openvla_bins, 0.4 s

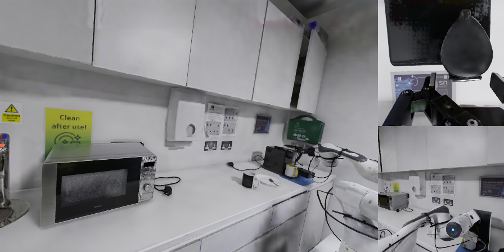R 963 227 1394, -55 5 84, -84 -7 -54, 76. Camera 501, 12 -99 -10

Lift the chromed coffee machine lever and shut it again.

125 128 134 127 128 127 220
